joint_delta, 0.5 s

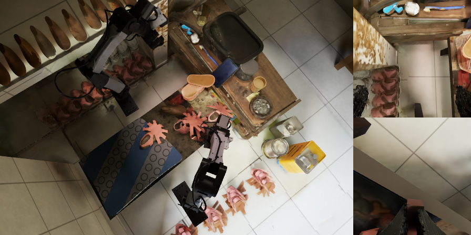R joints 36 110 68 -49 -8 81, 251 -119 14, -10 10 -99, -71 -70 0, 10. L joints 13 76 98 -84 6 10, 270 379 318, 47 1 -88, 3 -100 0, 94. Camera 16 -180 1311, 13 19 -97, 84 -54 0

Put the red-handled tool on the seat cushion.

R497418442471502492490
